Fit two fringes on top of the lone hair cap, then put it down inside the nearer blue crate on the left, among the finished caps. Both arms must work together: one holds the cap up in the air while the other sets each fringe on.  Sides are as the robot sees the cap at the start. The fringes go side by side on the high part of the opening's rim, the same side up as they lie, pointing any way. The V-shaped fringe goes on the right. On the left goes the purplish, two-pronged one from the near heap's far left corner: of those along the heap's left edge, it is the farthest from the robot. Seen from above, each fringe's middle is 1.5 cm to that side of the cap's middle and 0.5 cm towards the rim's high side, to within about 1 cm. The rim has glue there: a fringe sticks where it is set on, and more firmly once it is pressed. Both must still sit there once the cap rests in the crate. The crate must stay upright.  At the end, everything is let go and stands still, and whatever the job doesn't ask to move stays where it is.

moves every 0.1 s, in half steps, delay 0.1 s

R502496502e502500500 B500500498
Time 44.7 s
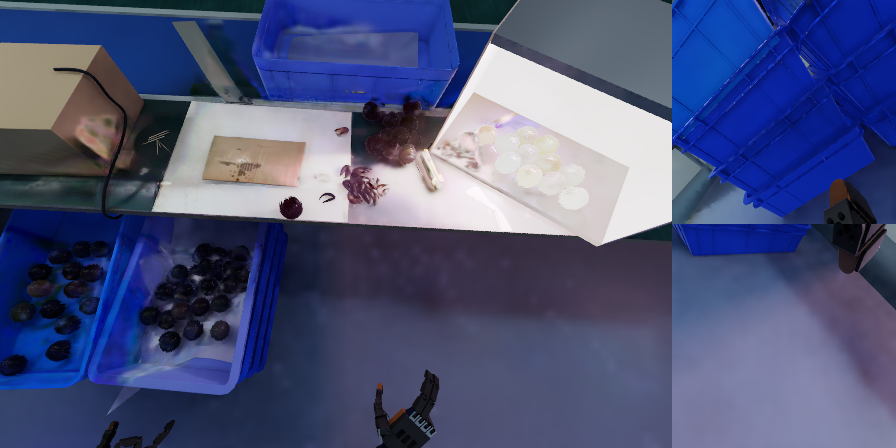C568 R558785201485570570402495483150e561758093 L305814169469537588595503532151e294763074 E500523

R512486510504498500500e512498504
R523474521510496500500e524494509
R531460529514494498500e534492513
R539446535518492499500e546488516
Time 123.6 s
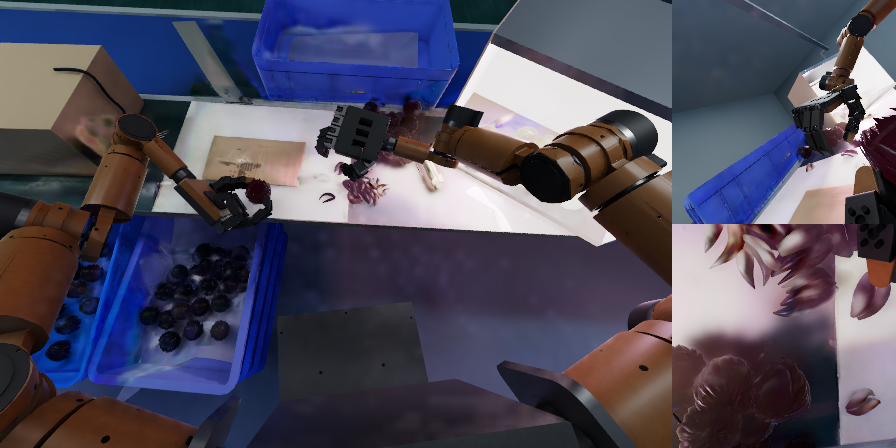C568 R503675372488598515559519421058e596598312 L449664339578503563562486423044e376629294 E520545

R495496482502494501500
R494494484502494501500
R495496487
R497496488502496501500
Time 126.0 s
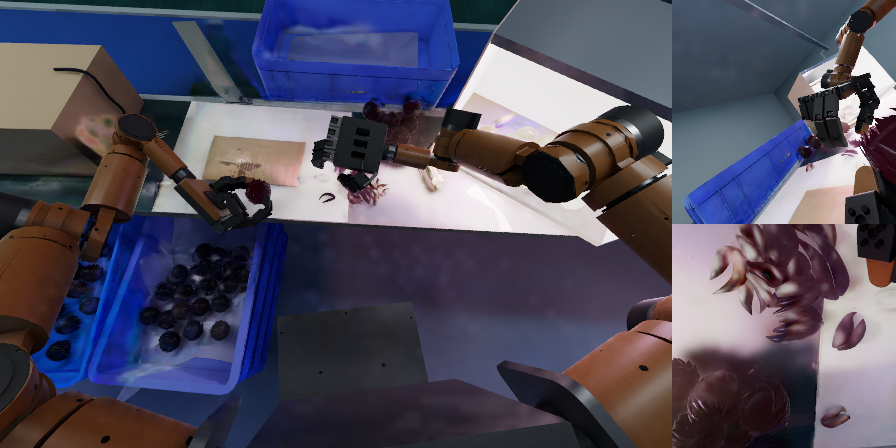C568 R500672362485597517567522429058e594595310 L449664339578503563563486423044e376629294 E520545

hold
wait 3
B505497502
B510495504
B514493506
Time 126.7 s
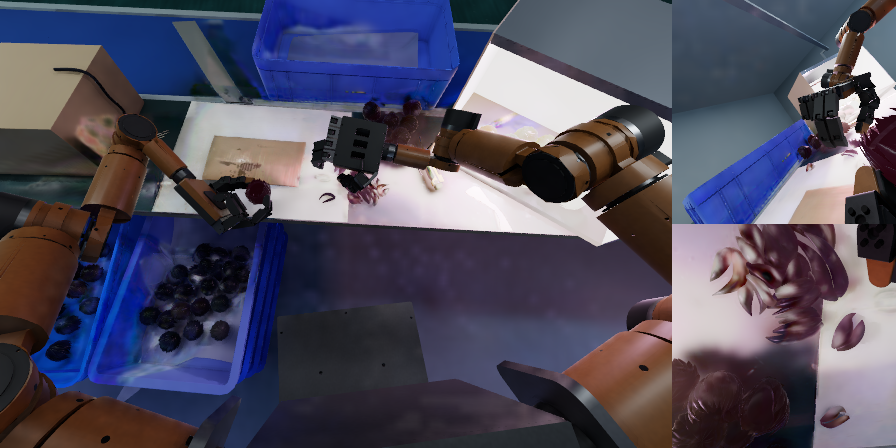C568 R500672362485597516567522429058e594595311 L449664339578503563563486423044e376629294 E520545

B518492508
B519491509
B519491509
B519490509
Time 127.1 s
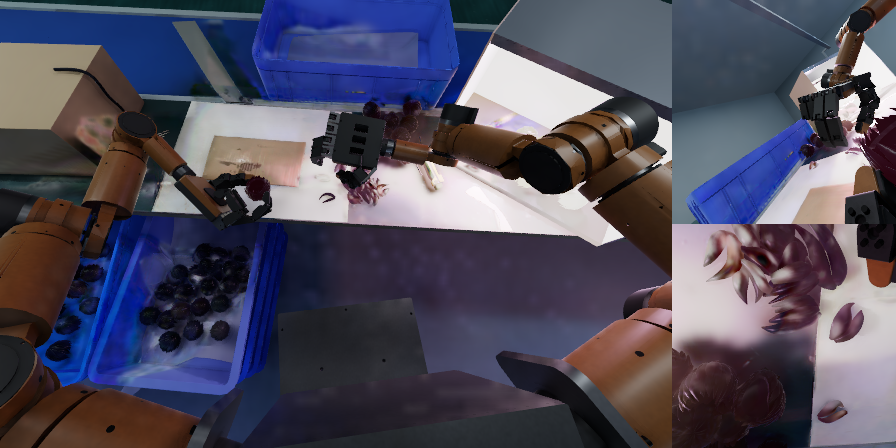C568 R499672366485597516568522430058e594595316 L449664343577503564564486424044e376629296 E520545

B519490510
B515492507
B511494505
B506496504
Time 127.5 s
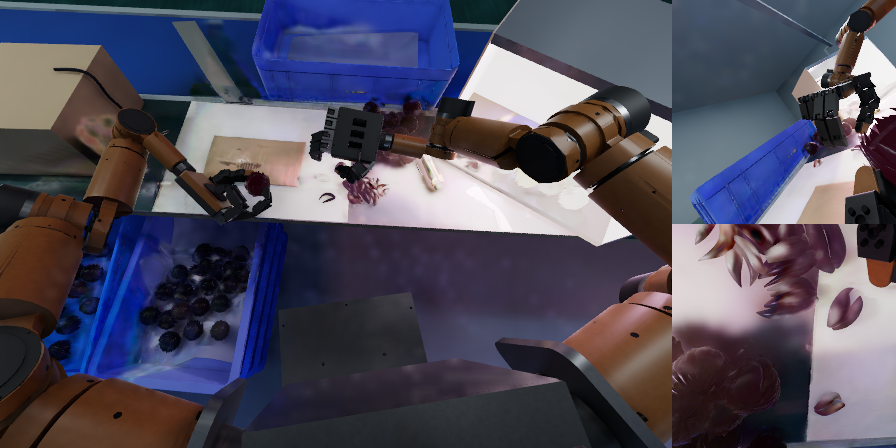C568 R499672370484597516569522431058e594595320 L448664346576503565564486425044e376629298 E520545

hold
hold
hold
hold
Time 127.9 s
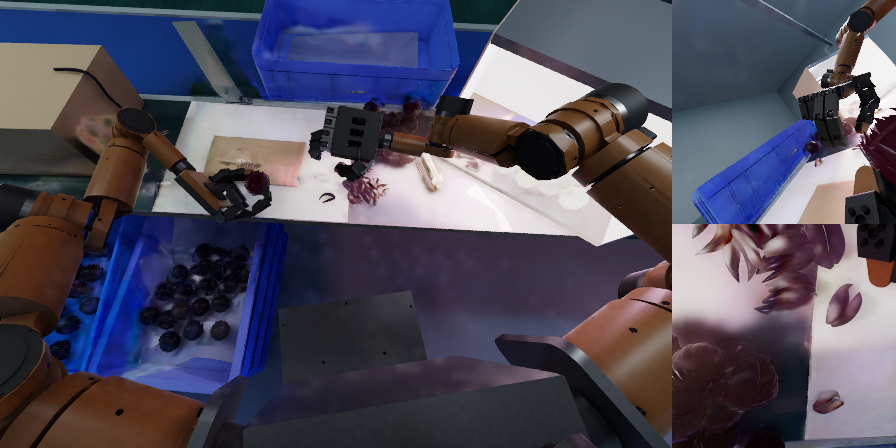C568 R498672370484597516569522431058e594595322 L448664346576503565565486425044e376629298 E520545

hold
R509504505500498500500
R519508512501496503500
R522510514
R519510512
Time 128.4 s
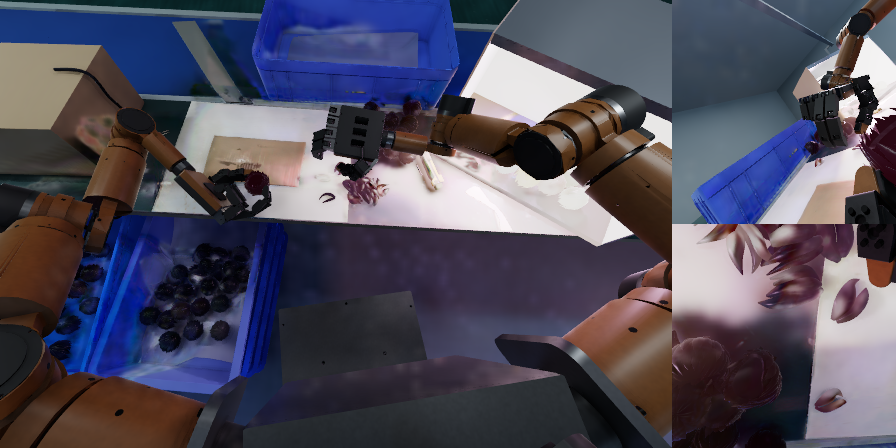C568 R501673372483597516570524432058e595596323 L448664346576503565565486425044e376629298 E520545

R500500500 B500500500
R500500500
R492496498
R493496496
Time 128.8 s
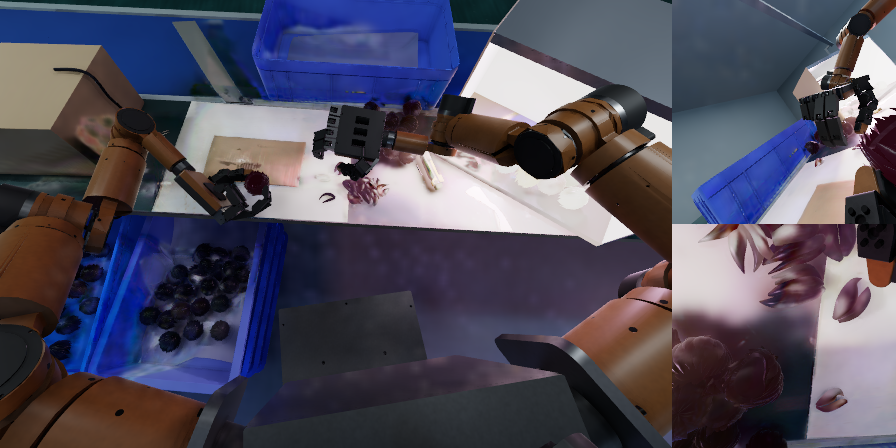C568 R500673371483597516570523432058e595596323 L448664346576503565565486425044e376629298 E520545

hold
R500502500
R500504500
R500504500
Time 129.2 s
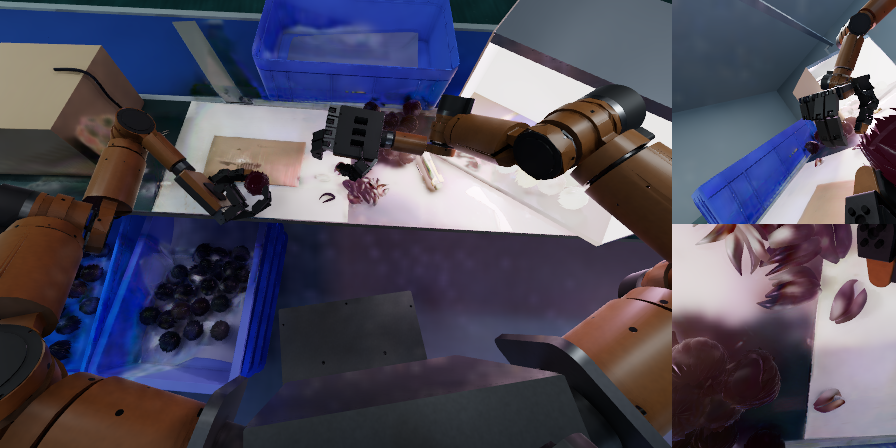C568 R499673371483597516570524433058e595597323 L448664346576503565565486425044e376629298 E520545

R500504500
R500506500
R500504500
R500504500
